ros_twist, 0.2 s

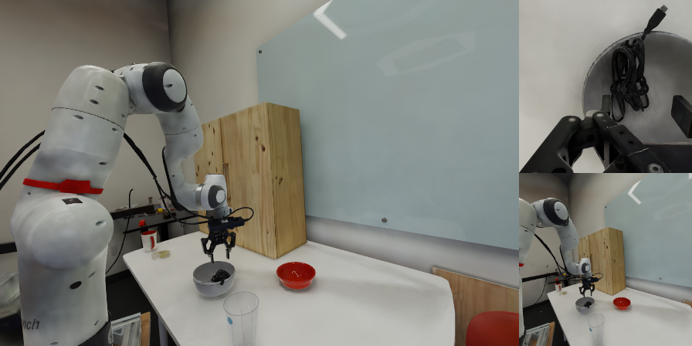R 368 345 132, -1 0 -100, -100 -3 1, 61. Camera 156 -485 511, 45 89 -5, 89 -45 -6

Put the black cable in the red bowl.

twist: {linear: {x: 0.002, y: 0.001, z: -0.001}, angular: {x: 0.00, y: 0.00, z: 0.00}}
gripper: {position: 0.061}
